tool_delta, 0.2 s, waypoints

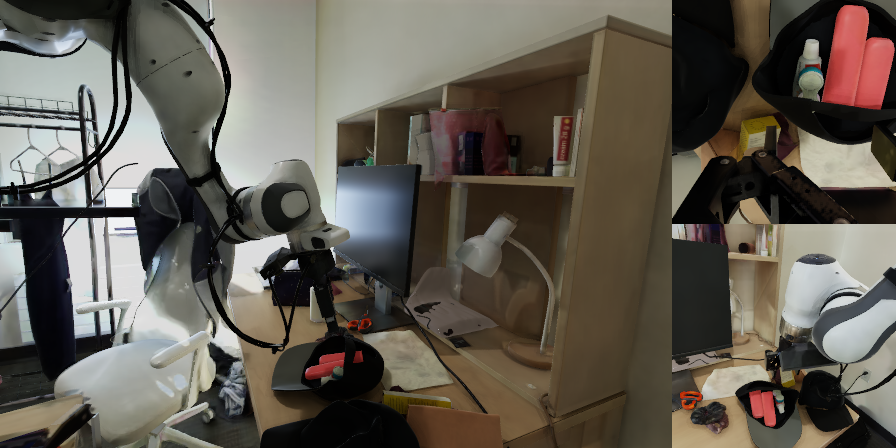R -3 311 662, 26 96 0, -6 1 100, 71. Camera 483, 0 15 99, 100 -2 0

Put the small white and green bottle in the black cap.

R492501460499507499517
